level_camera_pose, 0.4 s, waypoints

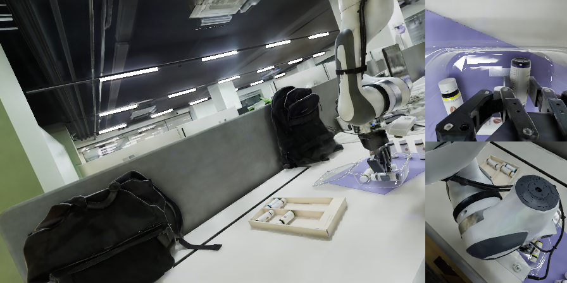R 483 367 697, 0 100 1, -83 0 -56, 23. Camera 391, -2 6 100, 93 38 0
R621592424500600501417500444023

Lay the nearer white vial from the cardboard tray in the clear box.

R621592424500600501417500444038
